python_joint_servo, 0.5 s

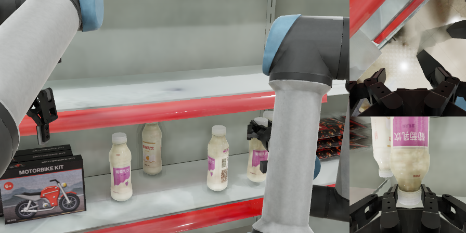R joints -218 -68 142 -254 -63 180, 535 -370 193, 98 -20 -1, 20 98 0, 37. L joints -203 -116 101 -74 -90 18, 322 270 315, -1 -1 -100, -65 -76 1, 85. Camera -487 257 610, 89 -32 -32, -34 -94 0
right.servo_j([-3.811, -1.185, 2.481, -4.427, -1.102, 3.134])
right.gripper.move(0.037)
left.servo_j([-3.545, -2.019, 1.757, -1.300, -1.577, 0.315])
left.gripper.move(0.085)

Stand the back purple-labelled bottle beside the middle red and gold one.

right.servo_j([-3.793, -1.099, 2.371, -4.392, -1.128, 3.130])
right.gripper.move(0.000)
